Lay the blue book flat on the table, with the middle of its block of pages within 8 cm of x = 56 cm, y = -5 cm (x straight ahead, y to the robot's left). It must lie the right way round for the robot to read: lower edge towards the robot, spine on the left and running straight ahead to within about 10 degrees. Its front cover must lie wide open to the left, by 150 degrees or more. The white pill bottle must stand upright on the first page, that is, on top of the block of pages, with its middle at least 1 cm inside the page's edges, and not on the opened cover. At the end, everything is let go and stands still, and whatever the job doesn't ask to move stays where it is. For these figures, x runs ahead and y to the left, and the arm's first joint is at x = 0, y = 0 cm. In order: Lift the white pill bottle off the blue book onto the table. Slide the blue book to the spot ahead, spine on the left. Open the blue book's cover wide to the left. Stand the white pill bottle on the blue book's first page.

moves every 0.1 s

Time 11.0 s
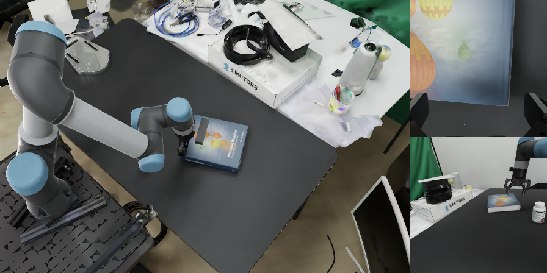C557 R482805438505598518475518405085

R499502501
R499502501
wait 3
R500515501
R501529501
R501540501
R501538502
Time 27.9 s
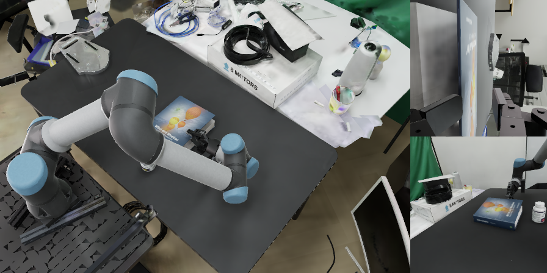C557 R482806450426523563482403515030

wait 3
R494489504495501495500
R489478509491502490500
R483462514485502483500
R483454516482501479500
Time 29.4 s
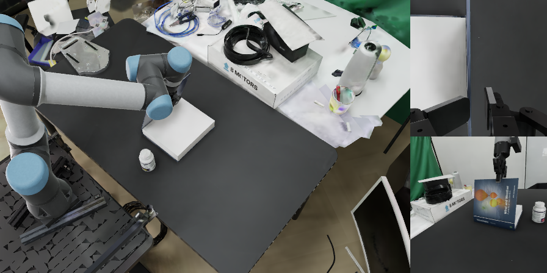C557 R455771473473593524430463561016

R455490540484500482500
R454496541483500481500
R454506541483500481500
R454512540483500481500
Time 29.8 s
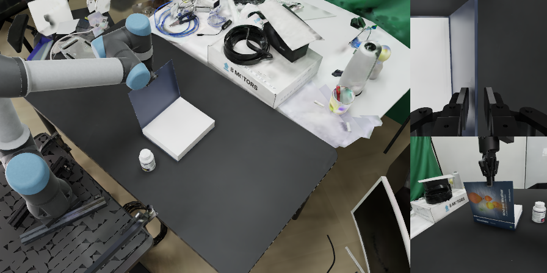C557 R439770487495600504425494566016

R456522539484500482509
R458528537484500482509
R463537535485500482515
R466542533485500482507
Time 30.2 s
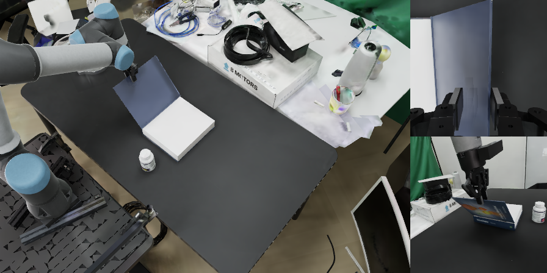C557 R423781500517597485427523564029

R471549530485500482506
R473552528485500483500
R479553522486500484500
R482551519486500484500
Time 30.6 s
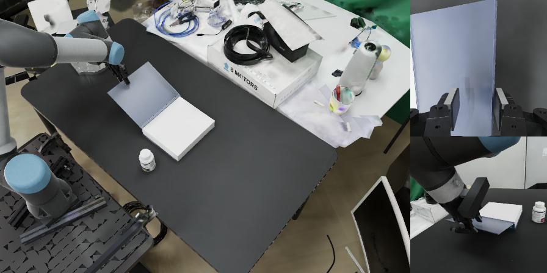C557 R413799509537587468434549557032

R489541513489500487500
R492533510492500490500
R497524505495500494500
R498521504495500495500
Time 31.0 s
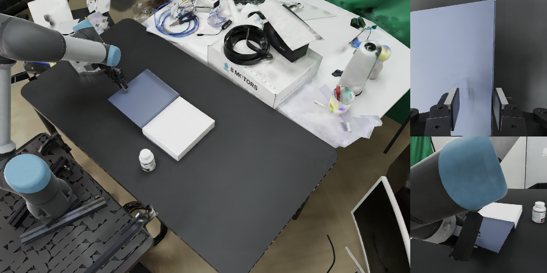C557 R410810512547579459441562552032

R500512503497500497500
R501506502
R502502501
R502502501
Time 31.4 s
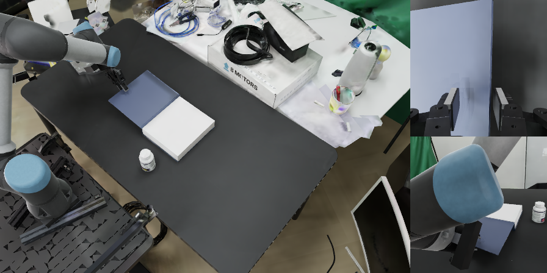C557 R410812512548577458442564550032

R501502501
R501502501
hold
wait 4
R492498507500500500506
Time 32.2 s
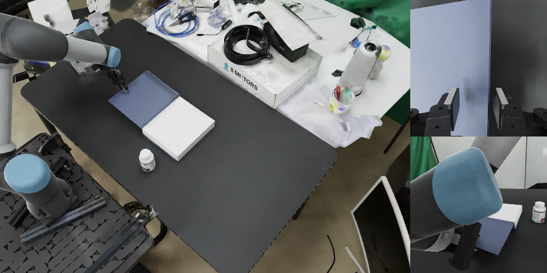C557 R410812512548577458442564550032

R484497515500500500506
R481478515500500500518
R485460509500500500513
R500456480505500506520
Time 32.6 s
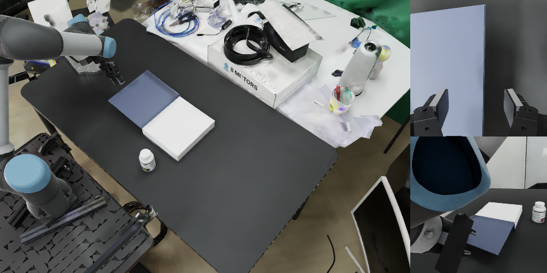C557 R405804516548577458442564550051

R513465457511500512508
R524475436514500516515
R525476436514500515508
R526481434513500514516
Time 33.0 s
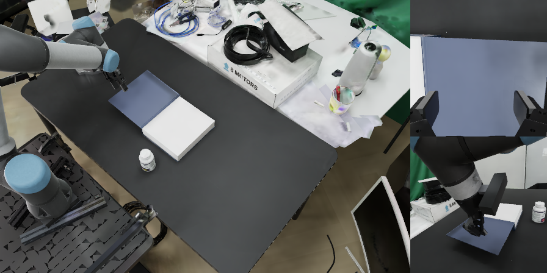C557 R412795498535588469433547558067

R526484434513500515508
R527490432511500513509
R526494432509500511500
R526500431508500508500
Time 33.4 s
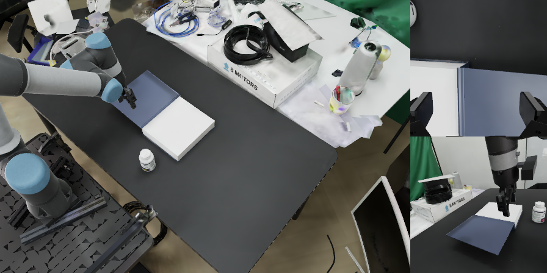C557 R423791471519597483427525563077

R527502431508500508500
R527504431508500508505
R526504432508500508505
R526504432507500508506
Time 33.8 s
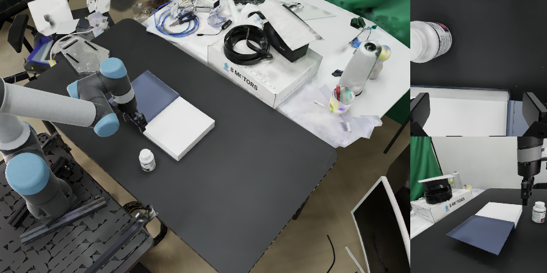C557 R432793450510599491425513565082

R526504433507500508500
R521503444506500507500
R515503456505500506500
R507502477503500503500
